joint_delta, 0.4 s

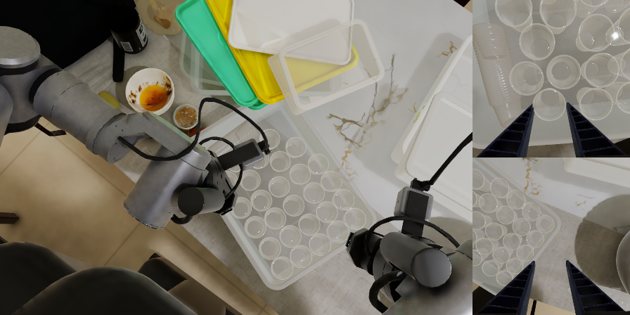R joints -78 -81 73 -134 -75 71 -29, 317 -204 150, 25 7 -97, 26 -96 0, 46. L joints -53 48 -70 -130 39 84 25, 278 76 42, 28 -15 -95, -47 -88 0, 46. Camera 186 -15 821, 19 13 -97, 57 -82 0

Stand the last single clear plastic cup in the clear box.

R500500500500500500500501 L478509525469534529489501
